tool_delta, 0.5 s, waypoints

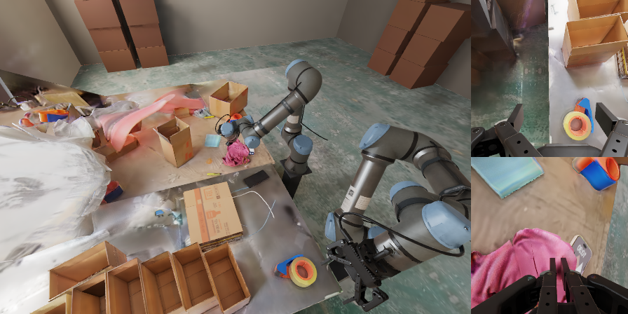R -7 945 1044, 13 81 58, 66 -50 55, 8. L 263 616 114, -44 88 -15, -30 2 95, 88. Camera 1044, 0 73 68, 100 0 0

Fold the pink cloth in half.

R503492489490504498492
